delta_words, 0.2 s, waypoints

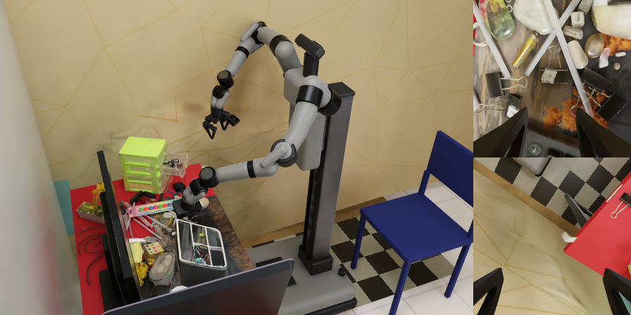R -85 1099 1808, 1 100 -1, -58 0 -82, 89. L -207 1229 1377, -23 94 24, 87 9 48, 43. Camera 1289, 0 56 83, 100 0 0

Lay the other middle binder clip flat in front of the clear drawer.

R open 1 L left 2 down 8 near 2 tipaway 0 open 1
